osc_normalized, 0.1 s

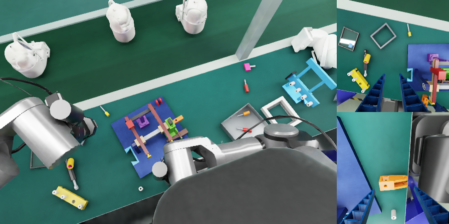R 185 3 46, -1 8 -100, -100 -4 0, 76. L 376 211 213, 25 6 -97, 22 -98 0, 28. Camera 144 23 878, 31 -11 -94, -33 -95 0

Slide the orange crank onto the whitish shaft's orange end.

[0.001, 0.010, -0.028, -0.032, 0.004, 0.008, -0.53, 0.000, 0.000, 0.000, 0.000, 0.000, 0.000, 0.46]
